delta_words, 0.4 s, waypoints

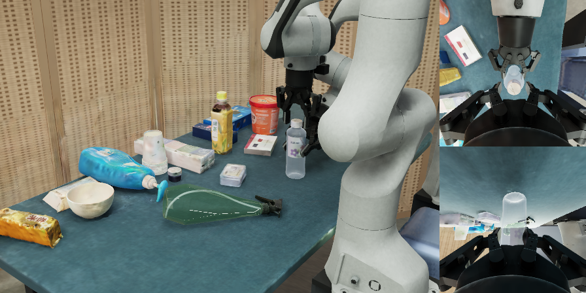R 220 569 1354, -62 45 -64, 72 1 -70, 52. L 217 484 1352, 0 100 0, 74 0 -67, 57. Camera 654, 0 38 92, 100 0 0

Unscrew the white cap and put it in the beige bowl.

R tipaway 0 close 40 L near 2 tipaway 0 close 4
